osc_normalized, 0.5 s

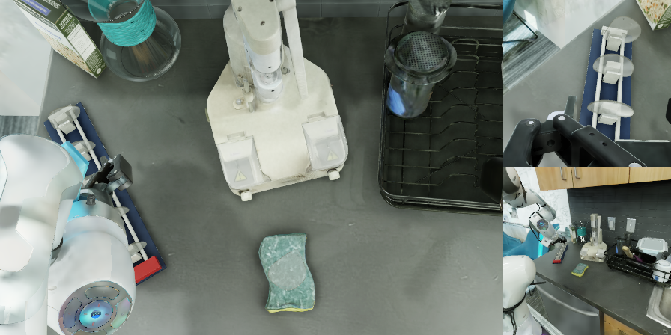R 562 331 94, 60 40 -69, 62 -78 9, 87. Camera 323 -10 888, 31 11 -95, 3 -99 -10

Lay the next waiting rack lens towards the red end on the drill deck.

[0.003, 0.000, -0.171, 0.094, 0.027, -0.097, -0.95]
